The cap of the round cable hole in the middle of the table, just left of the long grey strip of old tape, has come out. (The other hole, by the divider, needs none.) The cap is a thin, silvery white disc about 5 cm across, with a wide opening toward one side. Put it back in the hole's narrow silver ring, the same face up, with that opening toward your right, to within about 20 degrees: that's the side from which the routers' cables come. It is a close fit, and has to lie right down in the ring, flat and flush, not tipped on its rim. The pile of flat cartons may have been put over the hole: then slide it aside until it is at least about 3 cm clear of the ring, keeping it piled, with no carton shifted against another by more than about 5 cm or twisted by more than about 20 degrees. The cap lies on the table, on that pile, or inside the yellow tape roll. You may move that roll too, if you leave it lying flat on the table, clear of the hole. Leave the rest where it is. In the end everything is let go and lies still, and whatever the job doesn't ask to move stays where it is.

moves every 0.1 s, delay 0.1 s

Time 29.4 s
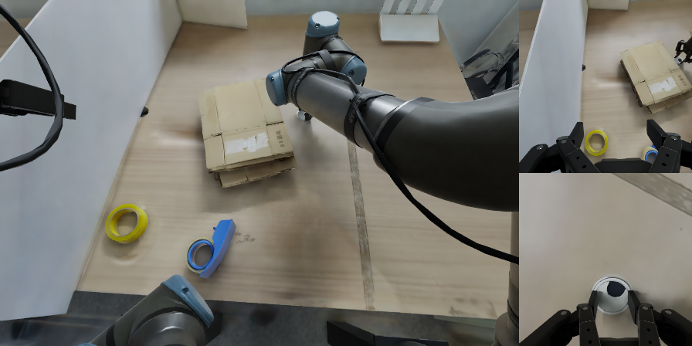C564 R532667388500600499538499408044 L418566309503587548600502491088

hold
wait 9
R500500500500500500510
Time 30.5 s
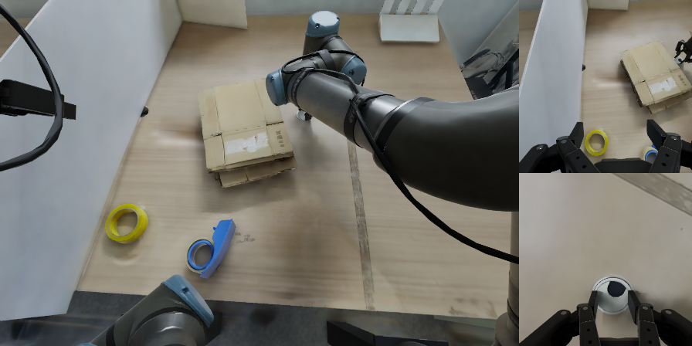C564 R532667388500600499538499408044 L418566309503587548600502491088

R500500500500500500510
R500500500500500500509
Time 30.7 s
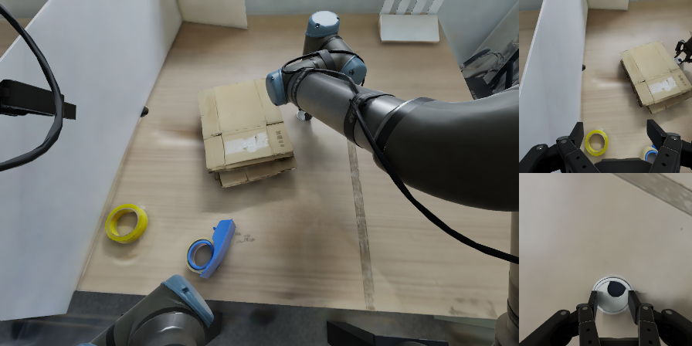C564 R532667388500600499538499408045 L418566309503587548600502491088

hold
hold
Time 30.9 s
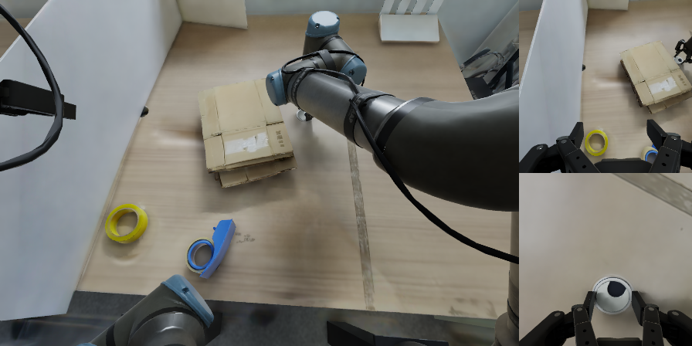C564 R532667388500600499538499408054 L418566309503587548600502491088

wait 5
R500496500
R500492500
R500472500500500500533
R500455500501500501533
